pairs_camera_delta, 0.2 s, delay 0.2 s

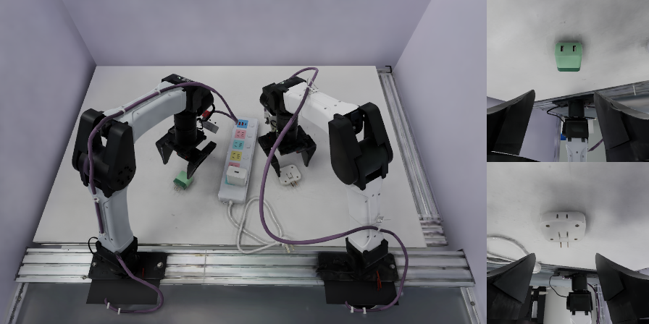R 141 12 881, 9 63 77, 93 -32 16, 87. L -185 11 859, -11 64 76, 83 48 -27, 87. Camera 836, -2 -49 -87

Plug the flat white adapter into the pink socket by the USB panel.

R: position x=+0 y=+1 z=+0 rotation rx=-0.3 ry=+0.0 rz=-0.2 | L: position x=-3 y=+7 z=+1 rotation rx=-2.5 ry=-0.6 rz=+0.4 grip=+1
